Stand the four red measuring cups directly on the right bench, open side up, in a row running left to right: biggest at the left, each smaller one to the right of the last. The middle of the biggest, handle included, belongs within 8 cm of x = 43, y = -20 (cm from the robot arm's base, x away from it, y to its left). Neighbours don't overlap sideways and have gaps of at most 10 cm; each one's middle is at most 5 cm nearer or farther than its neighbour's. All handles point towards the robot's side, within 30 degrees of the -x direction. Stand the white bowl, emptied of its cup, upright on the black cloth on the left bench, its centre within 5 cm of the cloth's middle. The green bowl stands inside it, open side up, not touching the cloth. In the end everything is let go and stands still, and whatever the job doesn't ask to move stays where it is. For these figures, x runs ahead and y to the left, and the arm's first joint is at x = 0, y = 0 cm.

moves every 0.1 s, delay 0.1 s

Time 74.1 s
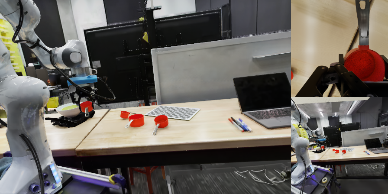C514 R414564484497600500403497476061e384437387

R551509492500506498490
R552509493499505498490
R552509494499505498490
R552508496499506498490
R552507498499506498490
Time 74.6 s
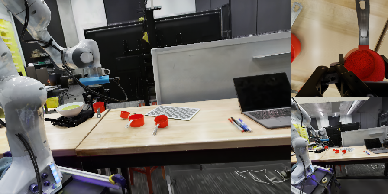C514 R432566480498600501401498486061e387436390

R553507498499506499490
R553507498499505499490
R553508498499505499490
R554509498498506499490
R554509498498506499490
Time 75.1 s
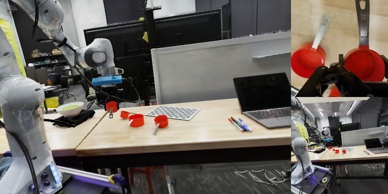C514 R449567478497600501400497496061e393436395

R554509498498506498490
R554509498498506498490
R554509497498505499490
R555509497498506499490
R555510496498506499490
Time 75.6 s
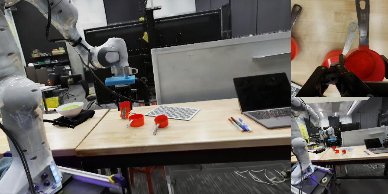C514 R466568476498600501400497506061e402437401

R555510496498506499490
R555510496498505499490
R555510496498505499490
R555510495497505499490
R554510495497506499490
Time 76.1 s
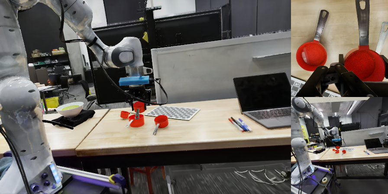C514 R485570473498600503401498517061e411439406

R554510494497506500490
R553510494497506500490
R553510494497506501490
R552510494497506501490
R552511495497506501490
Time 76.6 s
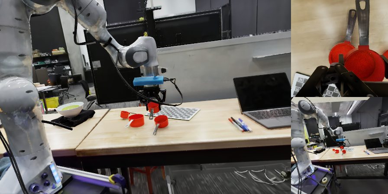C514 R503571471500600503403499526061e420443411

R551511495497506502490
R551511496498507502490
R551512496498507502490
R551514497498506502490
R549520497498505502490
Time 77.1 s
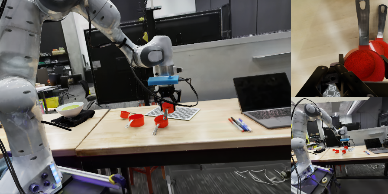C514 R521573468500600502406499535061e430449415

R547526498499504502490
R536535499499502502490
R525538500
R516537501
R511527503
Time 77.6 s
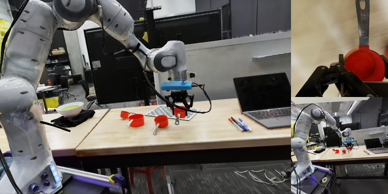C514 R533581466499600501408498539061e440457419

R509522504
R508519503
R506518503
R506518502
R505518502
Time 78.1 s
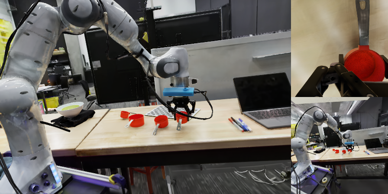C514 R535588466498600500408498539061e444461421

R505517502
R505517502
R505516503
R505513503500500499516
R505510503500499499516
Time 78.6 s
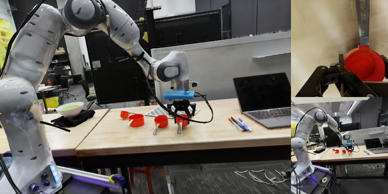C514 R535592466498600500408498539061e445462422

R504508503500499500516
R504507503500499500510
R504507502
R503507502
R503507502
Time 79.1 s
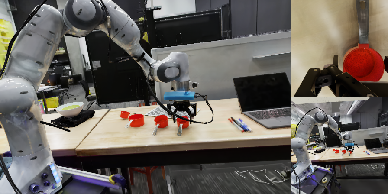C514 R535592466498600500408498539077e446463422

R502505502
R502503501
hold
hold
hold
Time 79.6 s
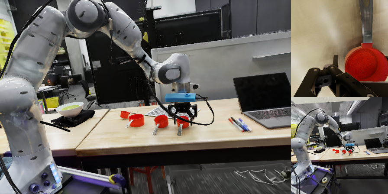C514 R536594467498600500408498538077e447464423

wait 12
R498489499
R499479499
R498465499
R497456498
R487456502499497501500
R478460507498494501500
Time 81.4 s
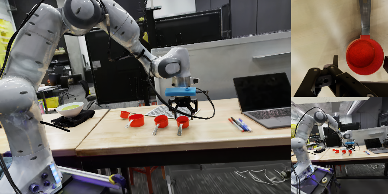C514 R537586468500600502408499538077e444461421

R469474512498487501500
R462485514497480501500
R459494515496476501500
R459498514496474501500
R460498513496474500500
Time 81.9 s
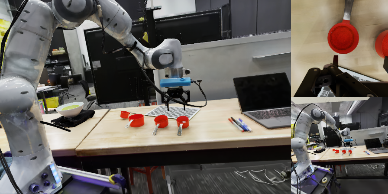C514 R529577475499600503402498519077e438456420

R462498513497473500500
R464497513497473499500
R465496513498473499500
R466496514498473498500
R466497514498473498500
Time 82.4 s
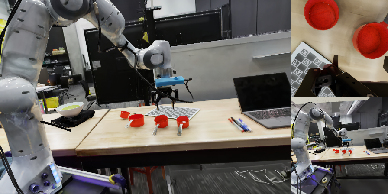C514 R515577484497600502401497485077e434453420

R466497515498473498500
R467498515498473498500
R468497515498473498500
R468497515499473497500
R469497515499473497500
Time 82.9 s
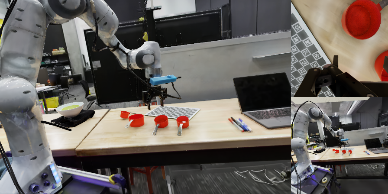C514 R503576492497600501412497453077e430451421

R469498515499473497500
R469498515498473498500
R469498515498473498500
R469498516499473498500
R469497515499473498500
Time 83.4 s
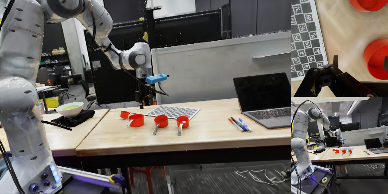C514 R491576501497600500433499425077e427450421

R470497515499473497500
R470497515499473497500
R470497516499474497500
R470498516499474497500
R471498516499473498500
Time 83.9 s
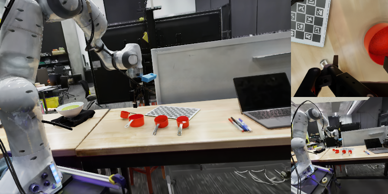C514 R479575509498600500462499407077e424449423

R471498516499473498500
R472498517499473498500
R472499517499473498500
R473499516499474498500
R476500515498477498500
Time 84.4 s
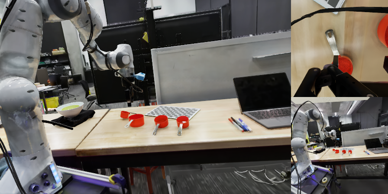C514 R467574517498600501496501400077e422449425

R481500512498481498500
R485501510498487498500
R489502508498491498500
R492502507498493499500
R494502506498495499500
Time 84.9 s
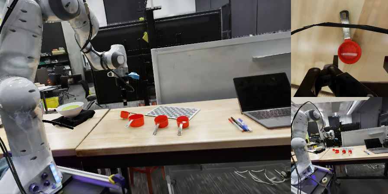C514 R459573522499600501516501401077e420449426

R495502506498496499500
R495503506498496499500
R495503507498496499500
R495503507498497499500
R498503506498498499500
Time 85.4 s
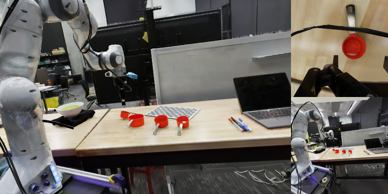C514 R455573524499600501521501402077e420449426

R500503505
R503503504
R503503503
R503503503
R503503503
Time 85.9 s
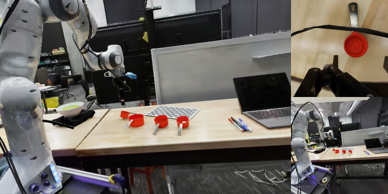C514 R455573524499600501523501403077e420449427

R502502502
R502501501
R502500500
hold
hold
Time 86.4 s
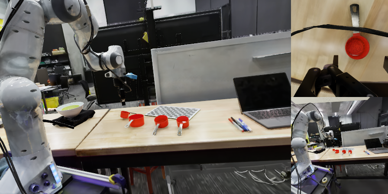C514 R455574525500600500523500403077e421450428

hold
hold
hold
R500512498500496500500
R501524497500492500500
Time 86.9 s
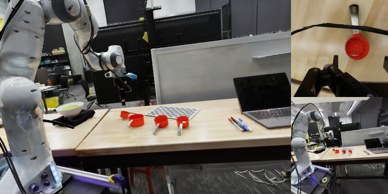C514 R455574525500600499523499403077e421450428

R501537498500491500500
R500546499501491500500
R500544501502493501500
R499539501502494501500
R499528502503496501500
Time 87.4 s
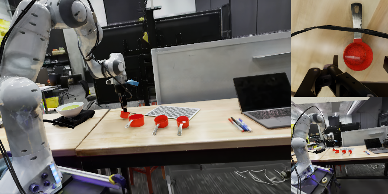C514 R456586524500600497529497404077e425454432

R500520503503496500500
R500513503503497500500
R500509503503497500500
R500506503503498500460
R500504503503498500460
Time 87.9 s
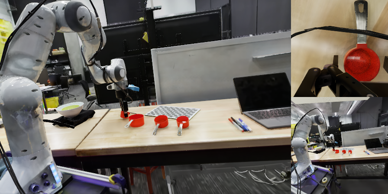C514 R456593524500600497530497405076e427457435

R500502503503498500460
R500502503503498500460
R500502503503498500460
R499502501502498500460
R499502499501498500460
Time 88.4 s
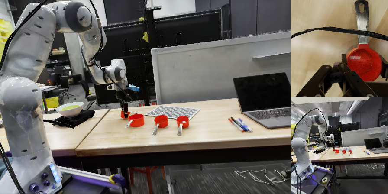C514 R456593525500600499530499405052e427458435

R498502498500499500460
R498502498
R498502498
R498502498
R498502498
R498492498
R498482498
R498469498
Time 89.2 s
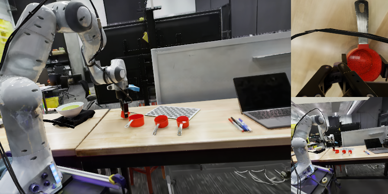C514 R456593525500600499532499405052e427457435

R498458497
R497449496
R495445494
R494457494
R495471493
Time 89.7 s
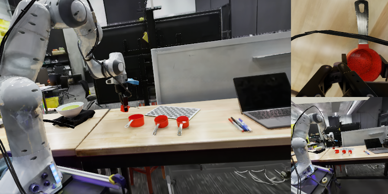C514 R457582526502600500533500405052e424454432

R495484493499501503490
R494491493499501503490
R494493493498501503490
R494492495499501503490
R496491496
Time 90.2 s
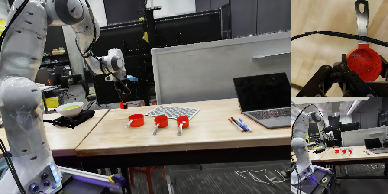C514 R456579525502600500532499405052e422451430

R498492497
R499494497
R499498498
hold
hold
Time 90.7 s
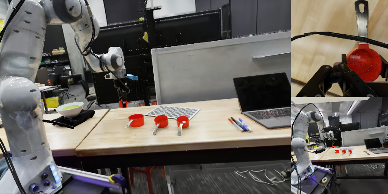C514 R456576524500600500532499405052e421450428

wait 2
R501500502
R501500502
R501500502
R501500502
R501500502
R510500496500502500490
R518500491500503500490
R529500484500510500490
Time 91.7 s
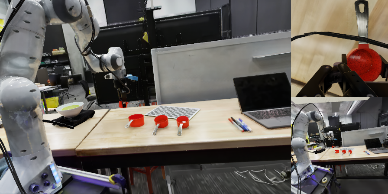C514 R456576524500600499531499405052e422450428

R536500479500515500490
R539500476500521500490
R539499475500525499490
R537499475500527499490
R535498475500527499490
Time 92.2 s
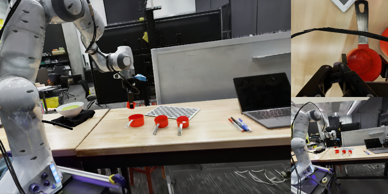C514 R470577516499600499512499401052e424450425

R535498475500528499490
R535499475500528499490
R536499475500528499490
R536499476500528499490
R537499477500529499490
